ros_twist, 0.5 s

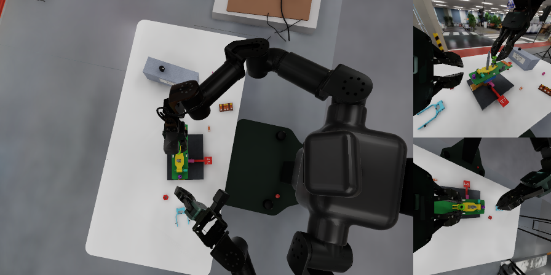R 490 28 165, -11 48 -87, 97 23 0, 20. L 449 183 168, 66 -39 -65, -63 18 -75, 18. Camera 368 57 1193, 2 -11 -99, -98 -22 1

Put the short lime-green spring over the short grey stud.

right_twist: {linear: {x: 0.000, y: 0.000, z: -0.024}, angular: {x: 0.00, y: 0.00, z: 0.00}}
right_gripper: {position: 0.000}
left_twist: {linear: {x: 0.000, y: 0.000, z: 0.000}, angular: {x: 0.00, y: 0.00, z: 0.00}}
left_gripper: {position: 0.017}
